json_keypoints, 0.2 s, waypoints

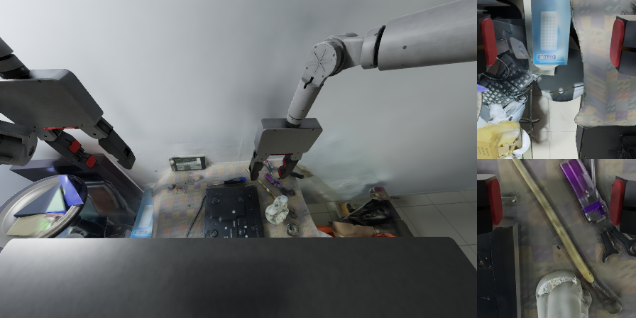R 501 -133 58, 4 7 -100, 10 -99 -7, 106. L 457 421 198, -1 -2 -100, 0 -100 2, 106. Base. Head 0 52. Camera 139 -1 637, 61 -1 -79, -1 -100 1
{"right": {"points": [496.2, -141.5, 178.1, 494.7, -70.0, 62.9, 507.0, -195.1, 54.1]}, "left": {"points": [458.9, 422.8, 318.0, 457.3, 357.7, 199.2, 457.0, 483.7, 196.9]}, "base": [0.0, 0.0, 0.000], "head": [0.000, 0.906]}

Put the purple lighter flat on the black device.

{"right": {"points": [492.6, -158.3, 178.1, 474.1, -92.6, 61.0, 523.4, -208.4, 56.0]}, "left": {"points": [458.5, 422.5, 318.8, 457.2, 357.7, 199.7, 456.3, 483.7, 197.8]}, "base": [-0.3, -0.1, 0.000], "head": [0.000, 0.905]}
